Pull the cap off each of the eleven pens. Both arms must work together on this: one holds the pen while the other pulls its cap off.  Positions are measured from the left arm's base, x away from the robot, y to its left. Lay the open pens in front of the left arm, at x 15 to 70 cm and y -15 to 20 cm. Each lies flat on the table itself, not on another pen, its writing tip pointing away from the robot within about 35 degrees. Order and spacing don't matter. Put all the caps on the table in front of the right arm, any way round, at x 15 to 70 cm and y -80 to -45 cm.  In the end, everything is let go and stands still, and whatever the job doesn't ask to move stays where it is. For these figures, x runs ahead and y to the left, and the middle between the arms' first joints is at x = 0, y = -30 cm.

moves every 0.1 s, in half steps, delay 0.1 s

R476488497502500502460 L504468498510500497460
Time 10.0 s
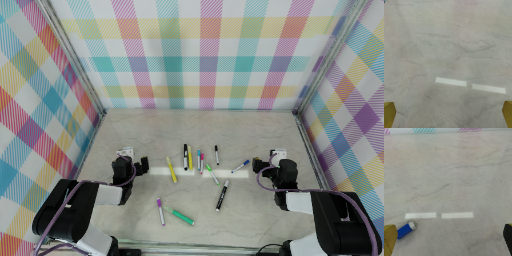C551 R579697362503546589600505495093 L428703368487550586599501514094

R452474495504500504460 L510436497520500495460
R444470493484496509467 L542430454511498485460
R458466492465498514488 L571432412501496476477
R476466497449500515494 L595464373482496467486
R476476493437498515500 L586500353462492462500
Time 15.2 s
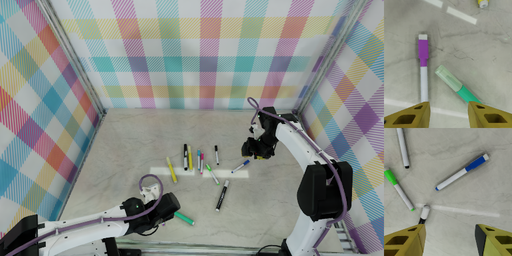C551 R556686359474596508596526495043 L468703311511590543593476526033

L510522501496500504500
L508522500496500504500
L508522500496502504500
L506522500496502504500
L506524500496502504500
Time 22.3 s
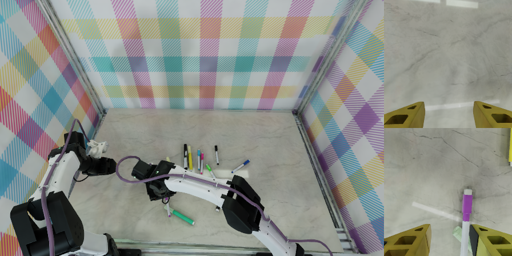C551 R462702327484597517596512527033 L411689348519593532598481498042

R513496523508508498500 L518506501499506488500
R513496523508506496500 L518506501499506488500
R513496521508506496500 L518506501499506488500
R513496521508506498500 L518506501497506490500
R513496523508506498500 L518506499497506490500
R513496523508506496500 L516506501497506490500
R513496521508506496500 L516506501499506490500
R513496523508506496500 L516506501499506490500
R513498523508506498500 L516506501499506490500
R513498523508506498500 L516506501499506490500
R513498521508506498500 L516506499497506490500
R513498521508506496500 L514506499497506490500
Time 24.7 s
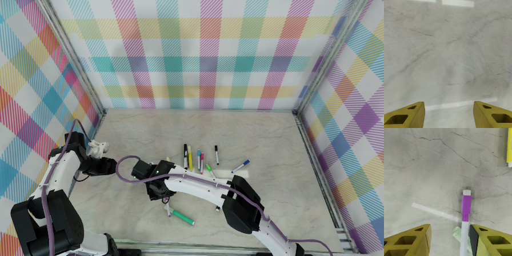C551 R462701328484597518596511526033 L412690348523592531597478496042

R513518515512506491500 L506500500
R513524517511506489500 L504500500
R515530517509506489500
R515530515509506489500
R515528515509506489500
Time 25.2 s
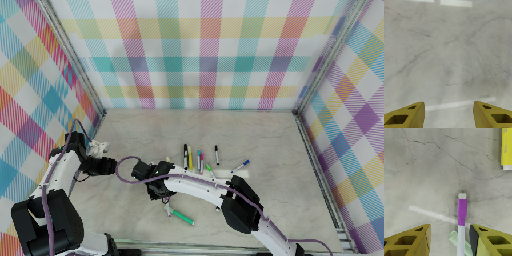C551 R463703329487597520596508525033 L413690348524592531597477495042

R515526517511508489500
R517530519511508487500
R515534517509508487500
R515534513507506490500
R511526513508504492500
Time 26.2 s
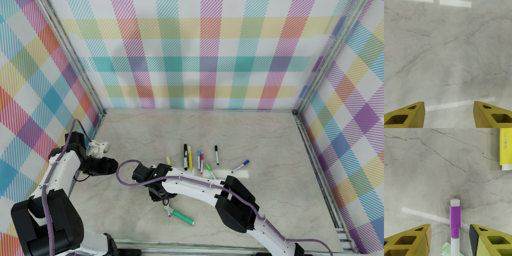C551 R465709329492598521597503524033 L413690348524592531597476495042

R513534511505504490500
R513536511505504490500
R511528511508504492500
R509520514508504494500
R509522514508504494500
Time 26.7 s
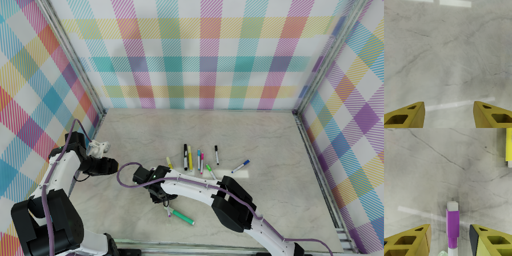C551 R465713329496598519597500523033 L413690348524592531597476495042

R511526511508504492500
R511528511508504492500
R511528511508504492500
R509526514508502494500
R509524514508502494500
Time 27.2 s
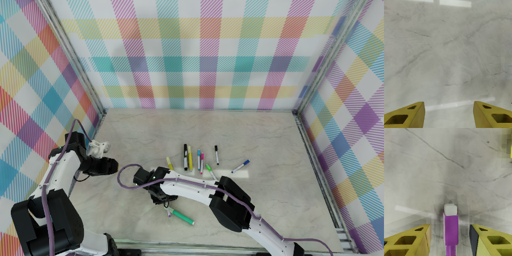C551 R466716329498598518597498523033 L413690348524592531597476495042

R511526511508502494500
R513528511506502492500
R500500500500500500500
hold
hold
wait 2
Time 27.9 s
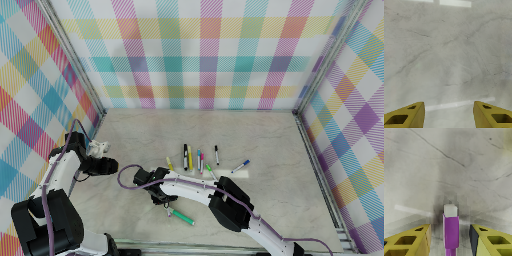C551 R466717328498598517597498523033 L413690348524592531597476495042

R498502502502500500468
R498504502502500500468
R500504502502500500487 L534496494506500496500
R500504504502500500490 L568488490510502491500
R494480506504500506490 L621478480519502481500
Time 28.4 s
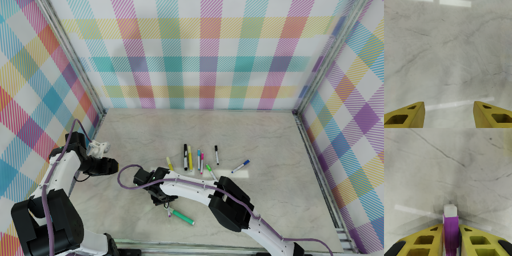C551 R466717328498598517597498523011 L415691347525592530597475496042

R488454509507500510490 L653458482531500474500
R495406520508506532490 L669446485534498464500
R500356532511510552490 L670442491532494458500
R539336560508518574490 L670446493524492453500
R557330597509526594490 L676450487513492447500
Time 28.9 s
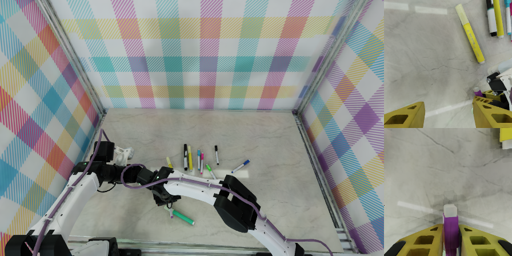C551 R469714326496599515597500523011 L442687340539585536592463488042

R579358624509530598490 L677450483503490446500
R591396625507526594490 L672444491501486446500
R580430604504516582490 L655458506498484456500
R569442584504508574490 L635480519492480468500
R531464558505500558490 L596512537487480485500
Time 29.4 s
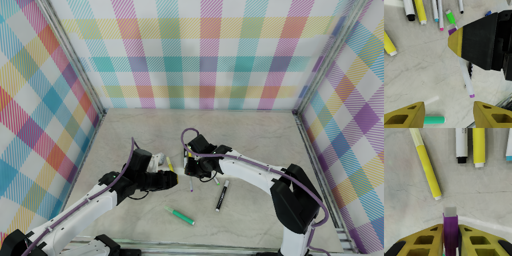C551 R494695348453586520587549496011 L481683330563572528577438487042

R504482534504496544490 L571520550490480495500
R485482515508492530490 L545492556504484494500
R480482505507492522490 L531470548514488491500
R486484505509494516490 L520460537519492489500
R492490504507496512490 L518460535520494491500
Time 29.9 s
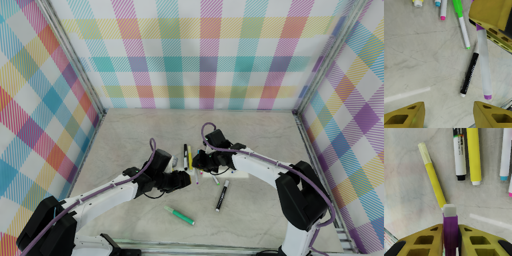C551 R497693354438576519577564493011 L490692331560577521578438502042

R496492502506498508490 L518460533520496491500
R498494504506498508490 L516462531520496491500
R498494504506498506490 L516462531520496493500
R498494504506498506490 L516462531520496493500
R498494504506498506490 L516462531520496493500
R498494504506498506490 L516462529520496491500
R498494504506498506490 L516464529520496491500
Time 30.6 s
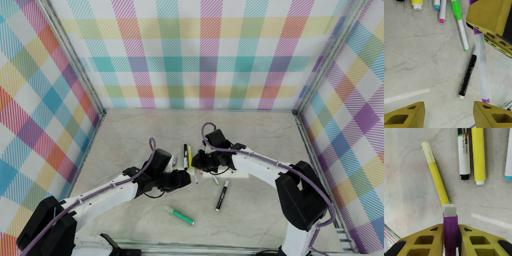C551 R497693353437575519576565493011 L490691332560576523578437502042

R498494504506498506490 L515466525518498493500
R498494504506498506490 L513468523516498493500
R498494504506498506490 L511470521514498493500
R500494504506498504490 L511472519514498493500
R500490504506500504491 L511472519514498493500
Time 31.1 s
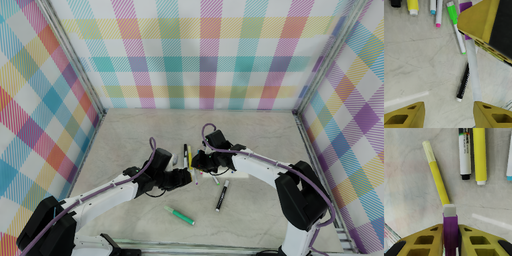C551 R497694353436575519575566494011 L491690333561575524578437501042

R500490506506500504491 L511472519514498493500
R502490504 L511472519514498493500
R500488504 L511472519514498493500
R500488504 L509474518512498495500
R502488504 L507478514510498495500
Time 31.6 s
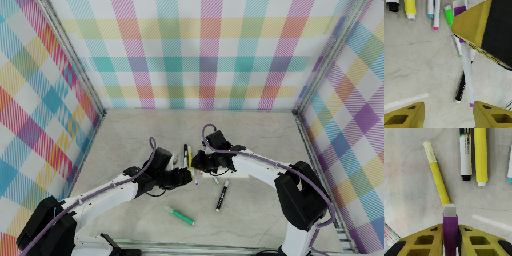C551 R496694353436574519575566495011 L491689334562574526577436500042

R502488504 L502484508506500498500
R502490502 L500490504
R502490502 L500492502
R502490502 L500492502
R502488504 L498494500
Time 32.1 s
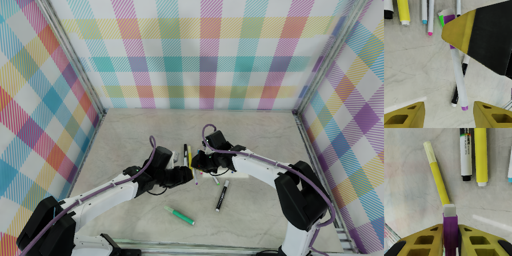C551 R496694353435574520574567495011 L492687335563573528576435499042

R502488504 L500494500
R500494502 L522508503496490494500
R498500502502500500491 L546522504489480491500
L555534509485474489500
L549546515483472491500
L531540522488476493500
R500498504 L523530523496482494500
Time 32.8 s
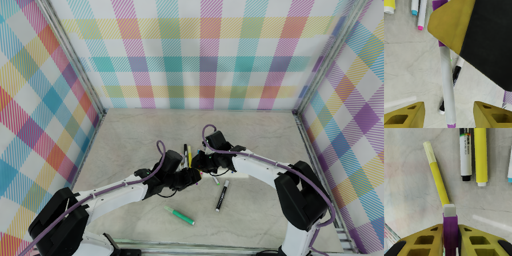C551 R496694353435574520574567495011 L500691335563572529573432508042

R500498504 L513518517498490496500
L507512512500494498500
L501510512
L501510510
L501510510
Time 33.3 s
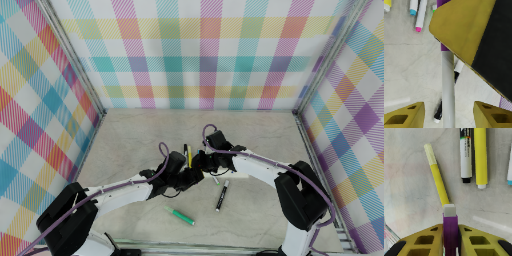C551 R496694354435573521574567495011 L503693336564571530571431514042

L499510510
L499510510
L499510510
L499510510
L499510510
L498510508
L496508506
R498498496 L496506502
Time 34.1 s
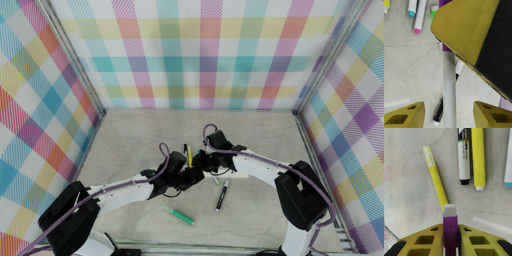C551 R497694355436574521574567495011 L503694337564571531570430514042

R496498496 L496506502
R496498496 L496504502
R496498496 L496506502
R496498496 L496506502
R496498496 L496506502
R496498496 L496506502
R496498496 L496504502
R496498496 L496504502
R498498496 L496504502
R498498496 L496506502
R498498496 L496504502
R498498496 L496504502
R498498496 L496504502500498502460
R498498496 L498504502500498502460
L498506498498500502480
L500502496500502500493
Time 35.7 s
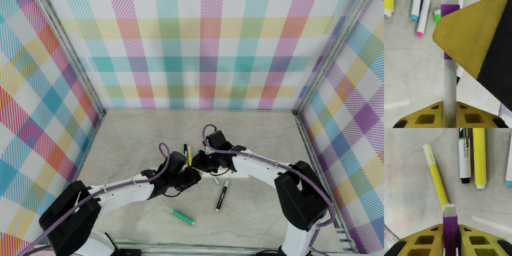C551 R497694354436574521575566495010 L503694338563571532570431515008

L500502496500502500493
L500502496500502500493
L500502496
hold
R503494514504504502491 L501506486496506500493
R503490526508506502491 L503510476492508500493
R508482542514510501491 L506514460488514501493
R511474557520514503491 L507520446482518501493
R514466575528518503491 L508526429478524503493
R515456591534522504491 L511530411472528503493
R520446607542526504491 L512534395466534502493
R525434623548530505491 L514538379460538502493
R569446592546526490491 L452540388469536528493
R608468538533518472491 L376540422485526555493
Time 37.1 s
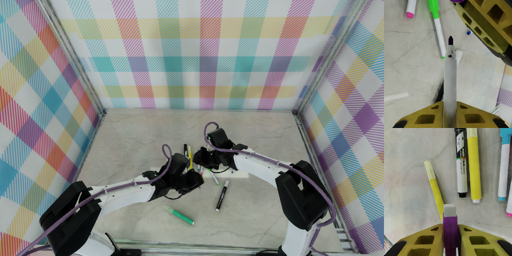C551 R499691361438572530575566496010 L506695332566571523571430513008

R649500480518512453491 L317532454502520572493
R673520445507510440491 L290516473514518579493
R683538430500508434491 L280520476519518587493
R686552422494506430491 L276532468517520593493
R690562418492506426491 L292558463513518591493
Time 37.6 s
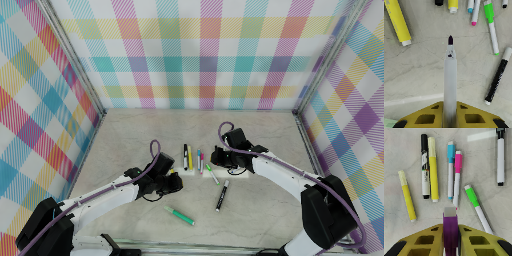C551 R521689356456581539587549499010 L479696331538588529591459505008

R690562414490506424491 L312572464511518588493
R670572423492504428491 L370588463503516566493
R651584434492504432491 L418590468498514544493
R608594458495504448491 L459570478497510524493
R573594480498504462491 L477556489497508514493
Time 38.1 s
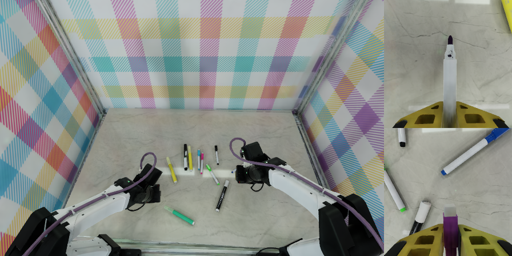C551 R548702341487594533599515498010 L454709328504594535600497498008

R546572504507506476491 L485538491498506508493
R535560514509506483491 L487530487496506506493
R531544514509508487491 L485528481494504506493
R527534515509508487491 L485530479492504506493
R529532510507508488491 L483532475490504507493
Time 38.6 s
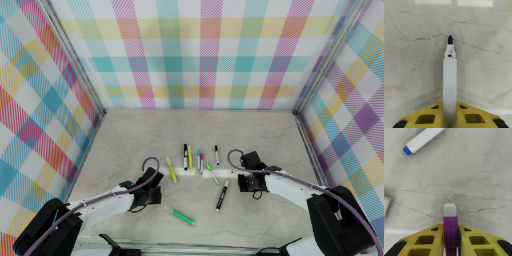C551 R551712339494595531600507499010 L454715330502593537600499497008

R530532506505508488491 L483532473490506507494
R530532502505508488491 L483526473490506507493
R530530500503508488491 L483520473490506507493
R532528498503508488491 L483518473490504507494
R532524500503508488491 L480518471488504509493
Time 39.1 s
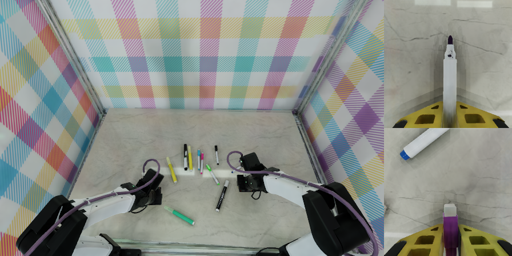C551 R551715340493594533600507499010 L454717330503592538600498497008

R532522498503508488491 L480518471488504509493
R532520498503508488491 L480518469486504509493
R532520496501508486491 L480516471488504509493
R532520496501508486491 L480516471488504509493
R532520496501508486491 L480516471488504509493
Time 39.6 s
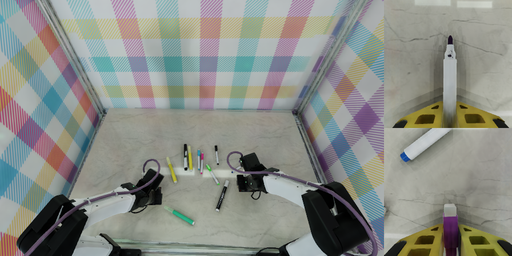C551 R551715341493594533600507499010 L454717330503592538600498497008

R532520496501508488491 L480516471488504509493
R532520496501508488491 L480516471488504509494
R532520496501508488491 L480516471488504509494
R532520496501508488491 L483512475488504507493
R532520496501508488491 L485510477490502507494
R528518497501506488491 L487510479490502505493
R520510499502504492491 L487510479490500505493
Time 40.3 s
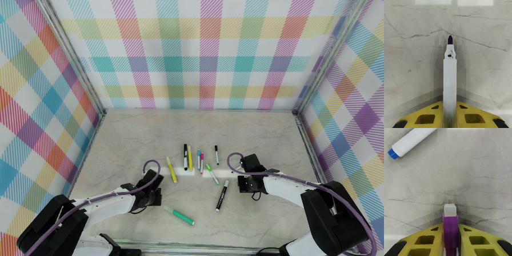C551 R553716340495594533600506498010 L454718330502593538600499496008

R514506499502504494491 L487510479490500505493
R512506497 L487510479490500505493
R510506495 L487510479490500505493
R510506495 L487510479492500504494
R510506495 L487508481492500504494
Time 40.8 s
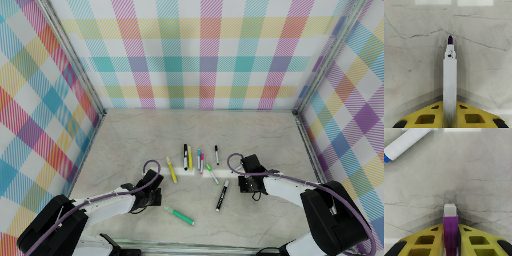C551 R554717341498594535600503497010 L454718330502593538600499495008

R510506495 L487510481492500504494
R508506496 L487510481492500504494
R508506496 L487510481492500504494
R508506494 L487508481492500504493
R508506494 L487510481492500504494
R508506494 L487508481492500504494
R506498498500502498514 L491500484496500502525
R506490500502502500514 L493492488498500500525
R501456512514502503512 L500460500512500491520
R497424520526502509500 L511426517525500481500
R518382533527498519500 L550386539540512470500
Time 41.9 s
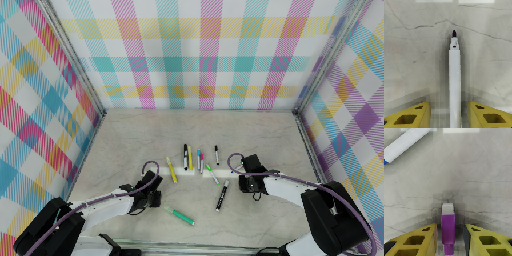C551 R555715342498593537600503496023 L452716327502593537600500495032

R542354542521496527500 L585360558550526465500
R590376541495492528500 L629388561539538474500
R610402538477482527500 L670410567527546481500
R621438524457474526500 L696434572519550487500
R618470504443468529500 L702448569515548489500
